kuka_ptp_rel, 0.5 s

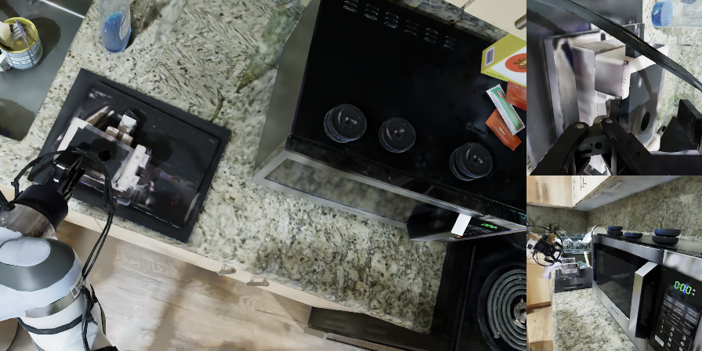R joints 30 29 6 -102 -81 129 -149, 676 310 114, 74 -37 -56, 50 -26 83, 58. Camera 452 208 1006, 21 -25 -95, -5 -97 24

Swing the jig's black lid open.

PTP_REL {A1 0.52, A2 -0.11, A3 -0.71, A4 -0.12, A5 0.21, A6 0.30, A7 -0.02}
GRIP(57.0)
